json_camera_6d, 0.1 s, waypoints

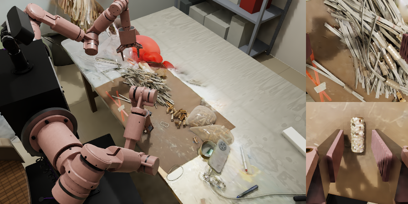R -34 140 1272, 13 54 83, 76 48 -43, 29. L -126 -247 1442, 6 71 70, 97 -21 13, 81. Camera 1057, 0 -67 -74
{"right": {"position": [-0.034, 0.140, 1.272], "rotation": [0.635, -0.689, 0.348, 0.762, 0.484, -0.431], "gripper": 0.029}, "left": {"position": [-0.126, -0.247, 1.442], "rotation": [-0.245, -0.669, 0.702, 0.968, -0.214, 0.134], "gripper": 0.081}}

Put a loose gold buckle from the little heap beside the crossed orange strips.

{"right": {"position": [-0.041, 0.115, 1.229], "rotation": [0.640, -0.687, 0.343, 0.757, 0.488, -0.435], "gripper": 0.065}, "left": {"position": [-0.126, -0.245, 1.442], "rotation": [-0.249, -0.667, 0.702, 0.966, -0.219, 0.135], "gripper": 0.081}}
